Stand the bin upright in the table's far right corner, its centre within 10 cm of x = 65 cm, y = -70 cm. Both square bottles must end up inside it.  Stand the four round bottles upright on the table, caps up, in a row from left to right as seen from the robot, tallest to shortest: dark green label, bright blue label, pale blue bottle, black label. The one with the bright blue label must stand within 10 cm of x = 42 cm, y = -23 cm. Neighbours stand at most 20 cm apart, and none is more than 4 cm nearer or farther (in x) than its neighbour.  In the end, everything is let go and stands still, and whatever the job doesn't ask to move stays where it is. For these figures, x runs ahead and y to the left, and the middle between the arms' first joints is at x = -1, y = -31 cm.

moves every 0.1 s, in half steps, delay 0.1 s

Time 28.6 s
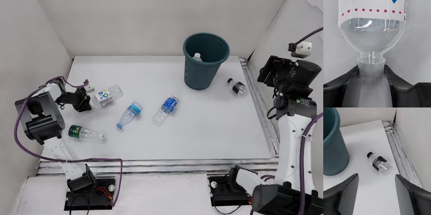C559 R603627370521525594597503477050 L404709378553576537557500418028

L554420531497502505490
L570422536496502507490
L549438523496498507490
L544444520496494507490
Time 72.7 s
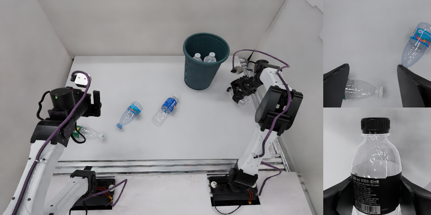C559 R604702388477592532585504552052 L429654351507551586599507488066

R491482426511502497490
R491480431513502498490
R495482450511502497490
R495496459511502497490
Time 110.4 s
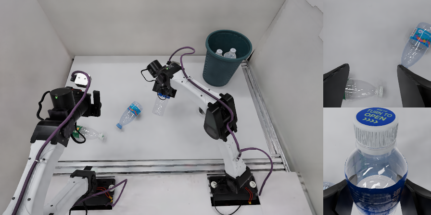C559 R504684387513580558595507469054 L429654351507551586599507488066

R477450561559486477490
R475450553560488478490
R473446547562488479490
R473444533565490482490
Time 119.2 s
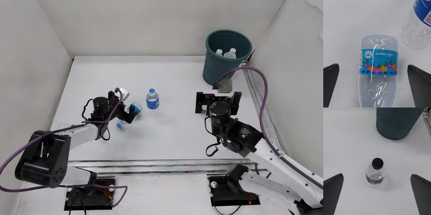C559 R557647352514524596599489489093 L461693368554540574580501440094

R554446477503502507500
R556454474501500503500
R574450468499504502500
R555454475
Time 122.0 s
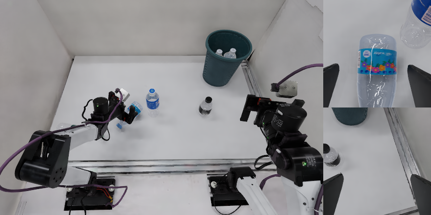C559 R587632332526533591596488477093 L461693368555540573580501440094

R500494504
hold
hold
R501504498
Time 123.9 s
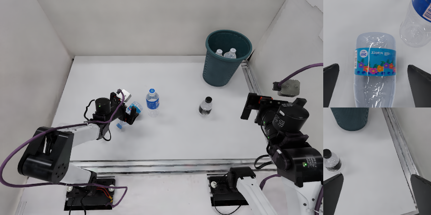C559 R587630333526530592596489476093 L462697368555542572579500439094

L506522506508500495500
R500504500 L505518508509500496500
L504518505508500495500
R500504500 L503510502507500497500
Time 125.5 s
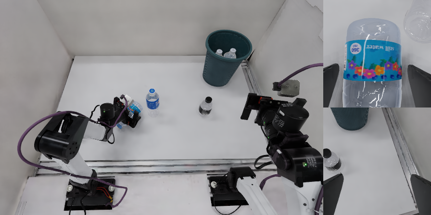C559 R587630333526531592596488476093 L464707369556540573579501439094

hold
hold
hold
hold
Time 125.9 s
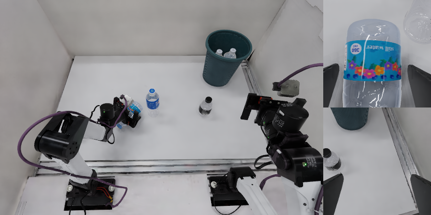C559 R587631333526531591596488476093 L464707370556540573579501439094

L501502498500500500460
L501502498499500502460
L498472503499500502460
L498442508500502504460
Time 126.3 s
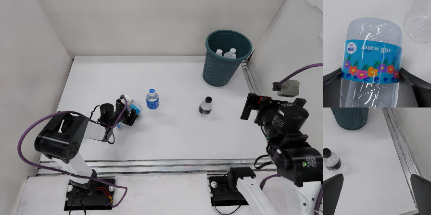C559 R587631333526531591596488476093 L464707369556540573579501439058

L484418544504508517460
L474396587511514528460
L473408605512520533460
L472442591507522537490
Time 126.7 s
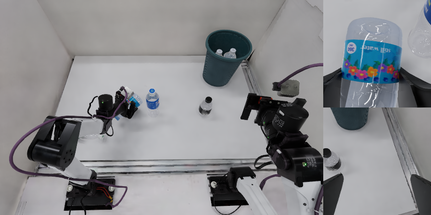C559 R587631333526531591596488476093 L462692381555538574577510437057

L480476567497524538490
L489506538493520531490
L495496542497520528490
L503480549502520527490
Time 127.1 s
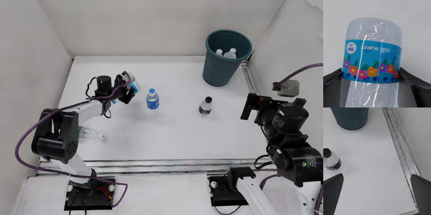C559 R587631333526531591596488476093 L461688391556545570570521431057

L510462572507522530490
L508464556509518524490
L518466547506518525490
L530472542506520525490
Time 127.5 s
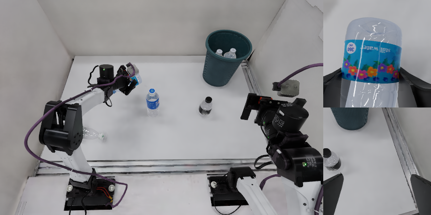C559 R587631333526531591596488476093 L462684401556548568562531428057

L545464556508522529490
L537470544509518524490
L537472535509516524490
L542474531508514526490
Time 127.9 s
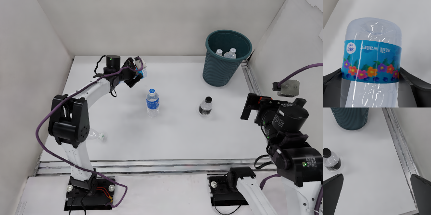C559 R587631333526531591596488476093 L469679410558550564550541424057

L555464541511516528490
L546470533509514524490
L547474522509514524490
L549478516508512526490
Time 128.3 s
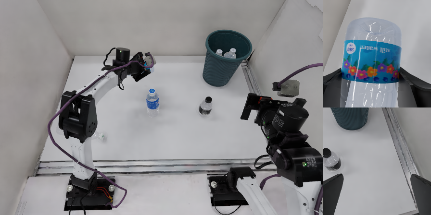C559 R587631333526531591596488476093 L479675415559551562539549422057

L564474518510514530490
L554476512509512524490
L558480501509514527490
L554484496508514529490
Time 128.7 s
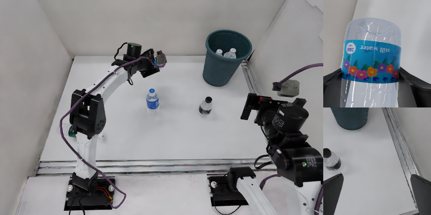C559 R587631333526531591596488476093 L489672418559553561530556422057

L565480498512516531490
L549482497510512525490
L552488480509514527490
L551492475509514531490
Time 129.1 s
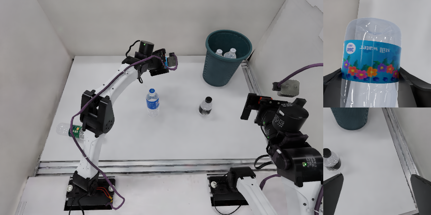C559 R587631333526531591596488476093 L501670418559556559517562424057

L560486476512516533490
L567488464513518536490
L565498448511520540490
L544504452507518537490
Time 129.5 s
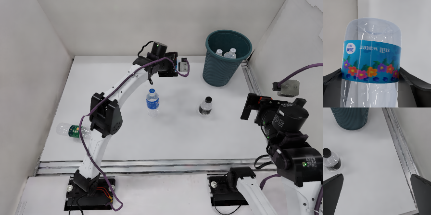C559 R587631333526531591596488476093 L514669413557560556500568427057

L534506448510518541490
L526508446509520546490
L512506458509516539490
L511508452508518540490
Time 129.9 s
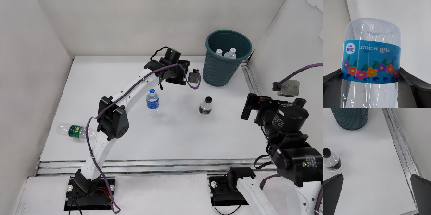C559 R587631333526531591596488476093 L522671404552567553481569431057

L509512444508520545490
L502518436508524552490
L503520427509528555490
L495522429508528556490
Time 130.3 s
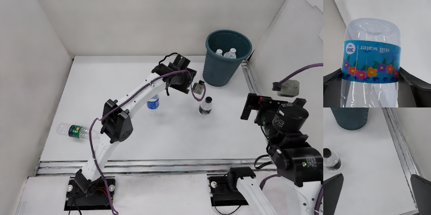C559 R587631333526531591596488476093 L526674396545575549460566436057

L484526431506528558490
L471522437505526560490
L463520442505526560490
L461518445505528560490
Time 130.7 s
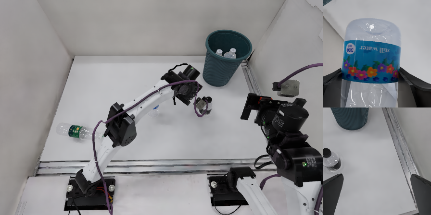C559 R587631333526531591596488476093 L528680386533583545437555445057

L460522447507528561490
L458520453507528561490
L461516457509528562490
L463512468510528560490
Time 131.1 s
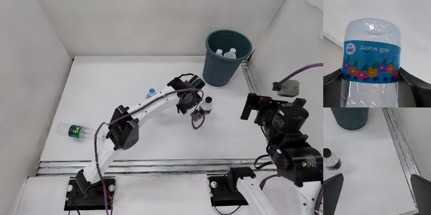C559 R587631333526531591596488476093 L526686379519588543419539456056

L463522472511526563490
L464538478508526566490
L467554482507526568490
L470560488505520560490
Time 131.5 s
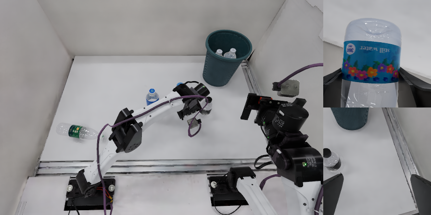C559 R587631333526531591596488476093 L526689375506589546409524467056

L473546495507516546490
L474530500508512533490
L476520501507508528490
L479512504505506522490
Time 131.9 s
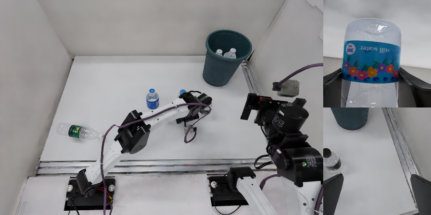C559 R587631333526531591596488476093 L524700374493588547404506474056

L486504503505504515490
L487506502503504514490
L486512501503504514490
L482518498503504514490
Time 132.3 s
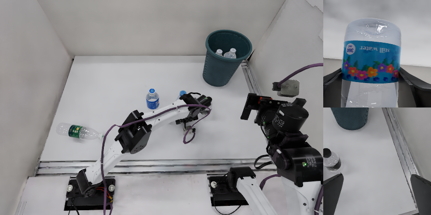C559 R587631333526531591596488476093 L524700374493587548403506475056

L482520498502504515490
L484516499502504513490
L487504499503504511490
L485504498502502513490
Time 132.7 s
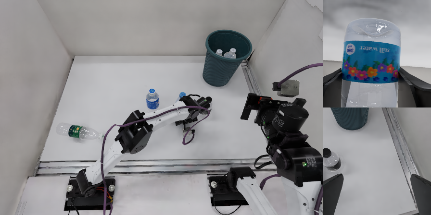C559 R587631333526531591596488476093 L524703375492587549403506476056

L483504494499502513490
L483504494497502512490
L483504494497502512490
L483504494497502512490
L483504494497502512490
L484502495497502512490
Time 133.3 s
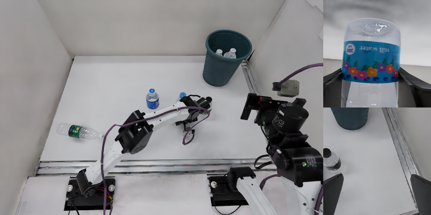C559 R587631333526531591596488476093 L524703375492586550403505476056

L486502496496502510490
L489502495498502508490
L494502499
hold
